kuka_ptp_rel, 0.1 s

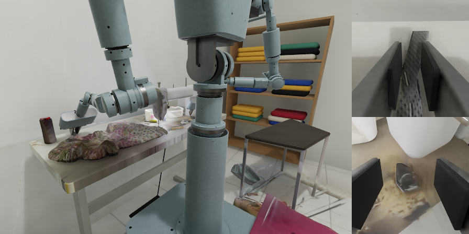R joints 84 -68 -117 -107 -29 72 71, 352 -405 46, 62 -41 -67, -55 -84 1, 52. L joints -93 -102 107 -77 33 39 -31, 656 272 21, 74 -1 -67, 0 -100 0, 19. Camera -337 578 343, 63 -73 -26, -75 -66 0

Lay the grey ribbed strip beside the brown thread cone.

R: PTP_REL {A1 0.38, A2 0.00, A3 0.06, A4 1.10, A5 0.38, A6 -0.72, A7 0.25}
R: GRIP(52.2)
L: PTP_REL {A1 -0.04, A2 0.00, A3 0.00, A4 0.05, A5 0.00, A6 0.00, A7 0.00}
L: GRIP(38.1)
